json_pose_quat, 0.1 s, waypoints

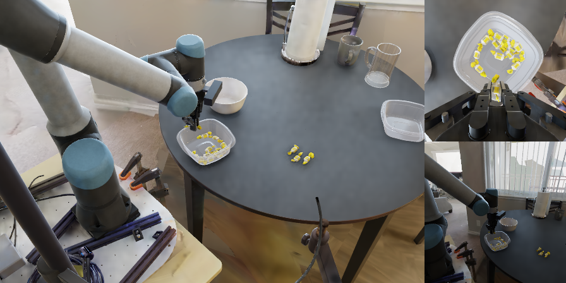R 373 26 102, 0 0 -100, -90 -43 0, 14. Camera -208 -646 916, 49 50 -71, 71 -70 0
{"arm": {"position": [0.373, 0.026, 0.102], "rotation": [0.001, -0.847, 0.532, -0.002], "gripper": 0.014}}

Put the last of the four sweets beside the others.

{"arm": {"position": [0.385, 0.013, 0.101], "rotation": [0.000, -0.847, 0.532, -0.002], "gripper": 0.000}}
